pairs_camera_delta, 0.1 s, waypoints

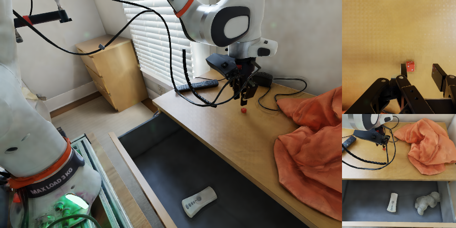R 253 -53 612, 19 78 60, -23 -55 80, 42. Camera 432, -16 -77 -61

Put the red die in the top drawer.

position x=+18 y=+15 z=+6 rotation rx=+0.7 ry=-2.7 rz=+0.6 grip=+1
